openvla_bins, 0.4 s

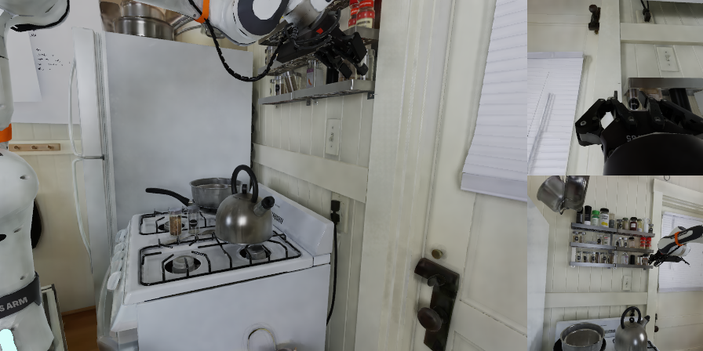R 228 -258 701, 71 54 45, -42 -18 89, 51. Camera 390, 2 -98 -18

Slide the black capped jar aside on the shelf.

119 125 147 128 129 128 150
